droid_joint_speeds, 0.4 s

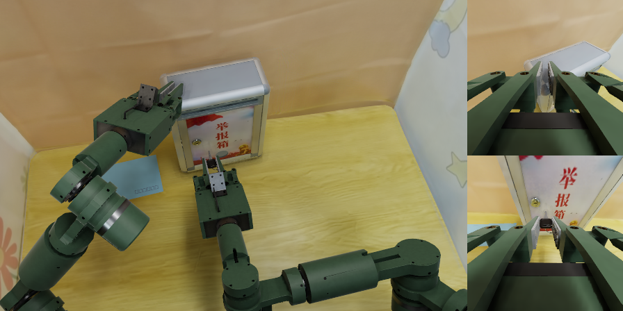R joints 144 -114 -3 72 -4 -92 -91, 510 44 139, 86 7 -51, 9 -100 1, 21. L joints -122 -100 144 -117 12 92 -31, 594 103 303, 79 -35 -50, -40 -91 1, 9. Camera 67 47 953, 49 -6 -87, -11 -99 0

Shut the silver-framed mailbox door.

[-0.04, 0.12, 0.02, 0.14, -0.04, -0.07, 0.01, 0.77, -0.03, 0.00, -0.02, -0.01, -0.03, 0.04, 0.01, 0.90]
